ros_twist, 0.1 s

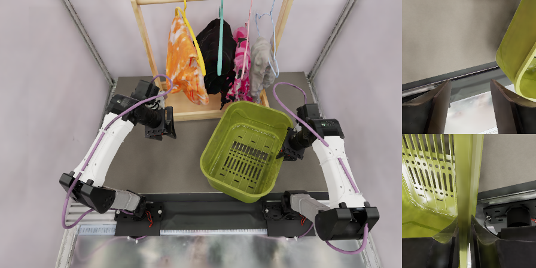R 167 -259 191, 23 17 -96, -43 -87 -26, 10. L 228 165 260, 28 -31 -91, -8 -95 30, 55. Camera -175 11 973, 49 3 -87, 0 -100 -4

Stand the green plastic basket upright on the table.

right_twist: {linear: {x: 0.022, y: 0.201, z: -0.001}, angular: {x: 0.01, y: 0.01, z: 0.69}}
right_gripper: {position: 0.000}
left_twist: {linear: {x: 0.001, y: 0.004, z: -0.002}, angular: {x: 0.01, y: -0.03, z: 0.02}}
left_gripper: {position: 0.055}
